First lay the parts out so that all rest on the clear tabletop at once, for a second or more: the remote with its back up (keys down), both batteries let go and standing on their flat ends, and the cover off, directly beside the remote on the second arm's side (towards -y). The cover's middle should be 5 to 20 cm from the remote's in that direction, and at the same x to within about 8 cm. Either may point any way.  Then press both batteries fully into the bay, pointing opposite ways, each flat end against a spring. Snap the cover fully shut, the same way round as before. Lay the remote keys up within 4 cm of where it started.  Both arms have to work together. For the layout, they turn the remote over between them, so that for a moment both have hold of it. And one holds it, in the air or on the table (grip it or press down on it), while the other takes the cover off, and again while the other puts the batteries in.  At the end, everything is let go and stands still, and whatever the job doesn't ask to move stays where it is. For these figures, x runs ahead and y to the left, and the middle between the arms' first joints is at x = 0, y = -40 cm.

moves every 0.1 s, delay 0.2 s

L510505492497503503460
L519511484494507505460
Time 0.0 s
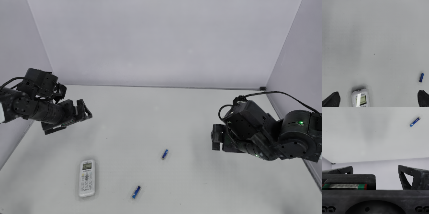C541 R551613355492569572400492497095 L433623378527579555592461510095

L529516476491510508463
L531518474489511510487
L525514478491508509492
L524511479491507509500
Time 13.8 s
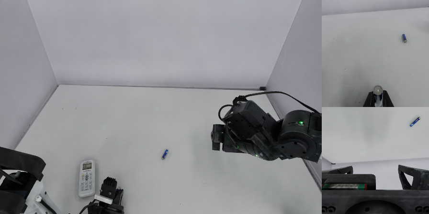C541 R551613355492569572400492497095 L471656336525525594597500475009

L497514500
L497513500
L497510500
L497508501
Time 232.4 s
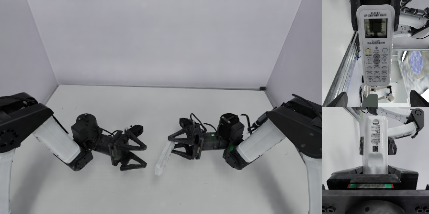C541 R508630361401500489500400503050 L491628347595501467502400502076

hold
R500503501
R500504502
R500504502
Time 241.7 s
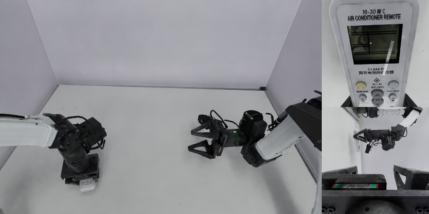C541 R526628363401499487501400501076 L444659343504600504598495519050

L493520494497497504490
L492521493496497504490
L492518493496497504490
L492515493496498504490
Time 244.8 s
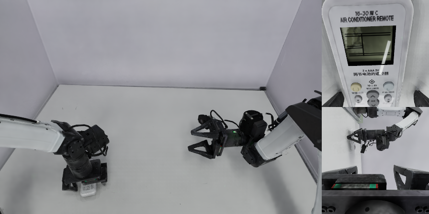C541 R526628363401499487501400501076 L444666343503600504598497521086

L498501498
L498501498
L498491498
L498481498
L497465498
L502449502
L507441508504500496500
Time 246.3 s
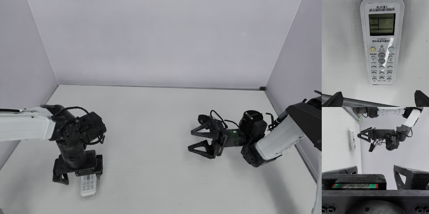C541 R526628363401499487500400501076 L442652340498600499598502522088

L506489506503501496500
L504495503
hold
L500502499
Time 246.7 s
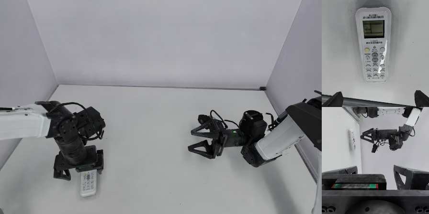C541 R526628363401499487500400501076 L443648343502600503598498522088

hold
hold
hold
hold
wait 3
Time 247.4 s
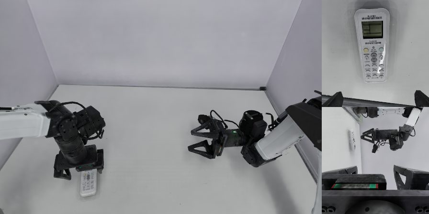C541 R526628363401499487500400501076 L444648343502600503598497521088

hold
hold
hold
hold
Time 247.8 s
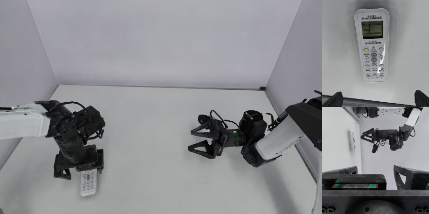C541 R526628363401499487500400501076 L444648343502600503598497521088

hold
hold
hold
hold
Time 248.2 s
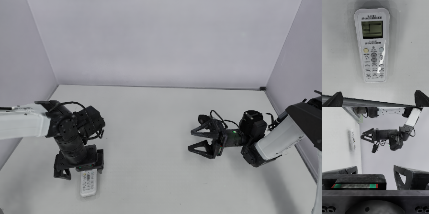C541 R526628363401499487500400501076 L444648343502600503598497521088

hold
hold
hold
hold
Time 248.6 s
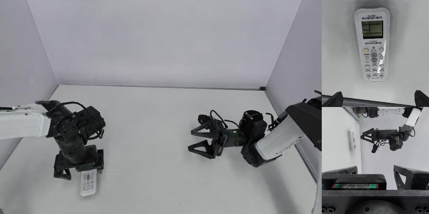C541 R526628363401499487500400501076 L444648343502600503598497521088

done
